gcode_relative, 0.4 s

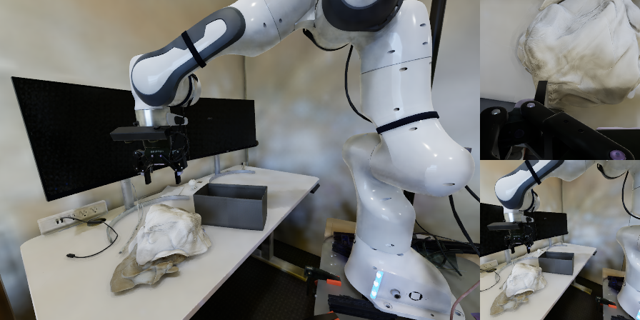R 572 156 242, 0 -1 -100, 92 39 -1, 88. Camera 121 523 430, 44 -87 -22, -89 -45 -3

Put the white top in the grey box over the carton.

G91 G1 X-0.3 Y0.3 Z-63.3 A0.6 B-0.1 C-0.7 S88.3
